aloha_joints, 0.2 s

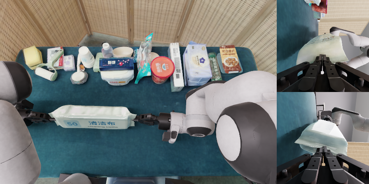R joints 8 30 0 -148 98 94 50, 326 43 103, 0 100 -6, 4 6 100, 2. L joints 16 52 41 -121 -55 57 50, 284 388 108, 12 -99 -2, 3 -2 100, 1. Camera 166 16 849, 36 3 -93, 12 -99 1
[0.286, 0.908, 0.722, -2.105, -0.958, 1.001, 0.869, 0.01, 0.147, 0.518, -0.008, -2.585, 1.708, 1.633, 0.864, 0.02]

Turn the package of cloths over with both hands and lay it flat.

[0.154, 0.861, 0.747, -2.251, -1.033, 1.034, 0.614, 0.00, 0.110, 0.478, -0.025, -2.632, 1.629, 1.578, 1.118, 0.00]
